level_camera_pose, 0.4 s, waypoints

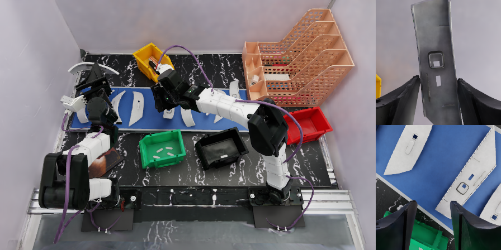R -95 800 543, -51 67 53, 81 17 56, 42. L -313 654 576, -51 -18 84, 8 -98 -17, 48. Camera 946, 1 87 49, 100 -1 0
R476700386449567553581517556042 L422664394449482584508402483048

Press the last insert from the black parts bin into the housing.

R487699378445575536565512575041 L435665386462479590495403476005
